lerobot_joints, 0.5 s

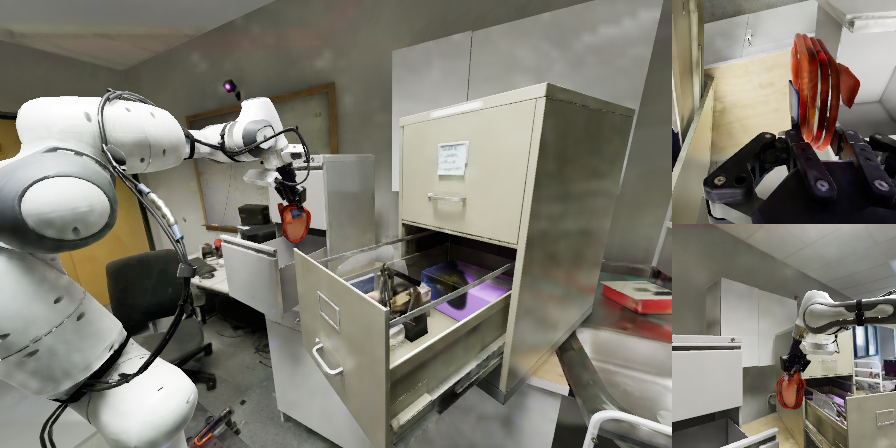R joints 7 -21 1 -108 -2 111 17, 529 66 497, 41 4 -91, 14 99 10, 32. Camera -86 -492 638, 81 53 -24, 54 -84 -5
{"j1.pos": 6.8, "j2.pos": -21.3, "j3.pos": 1.0, "j4.pos": -108.4, "j5.pos": -1.7, "j6.pos": 111.4, "j7.pos": 17.4, "grip.pos": 36}

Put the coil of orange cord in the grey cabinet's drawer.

{"j1.pos": 11.4, "j2.pos": -2.3, "j3.pos": 8.9, "j4.pos": -91.8, "j5.pos": -0.8, "j6.pos": 114.7, "j7.pos": 28.4, "grip.pos": 0}
